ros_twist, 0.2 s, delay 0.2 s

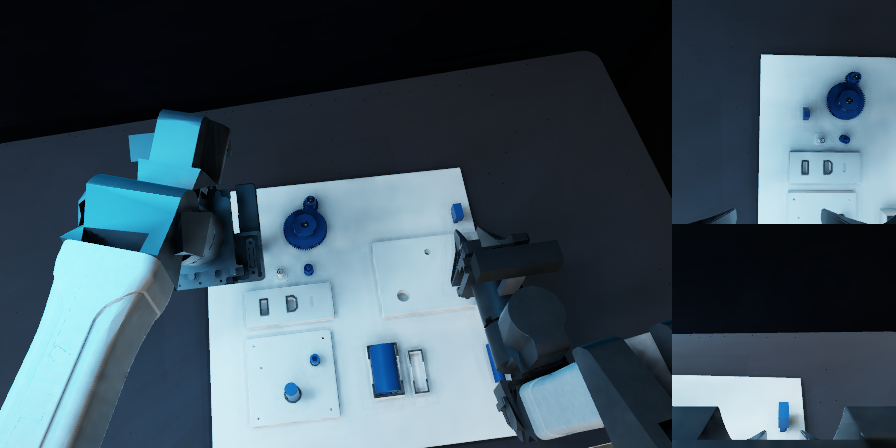R 417 -252 50, 99 -8 -13, -8 -100 1, 28. L 395 77 151, 35 -4 -94, -11 -99 0, 73. Camera 152 -4 769, 41 -10 -91, -23 -97 0

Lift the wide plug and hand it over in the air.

right_twist: {linear: {x: 0.004, y: 0.000, z: 0.000}, angular: {x: 0.00, y: 0.00, z: 0.00}}
right_gripper: {position: 0.028}
left_twist: {linear: {x: 0.000, y: 0.000, z: 0.000}, angular: {x: 0.00, y: 0.00, z: 0.00}}
left_gripper: {position: 0.073}
